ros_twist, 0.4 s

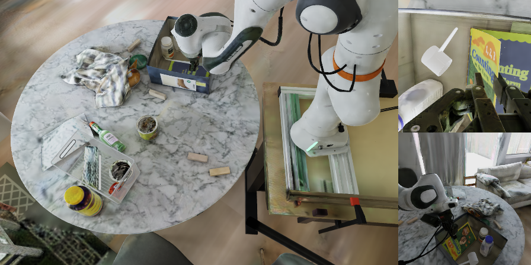R 456 -278 111, -6 -42 -91, 9 90 -42, 20. Camera 395 498 992, 3 -45 -89, -100 -7 0

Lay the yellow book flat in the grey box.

twist: {linear: {x: -0.002, y: 0.020, z: 0.098}, angular: {x: 0.00, y: 0.01, z: 0.00}}
gripper: {position: 0.019}
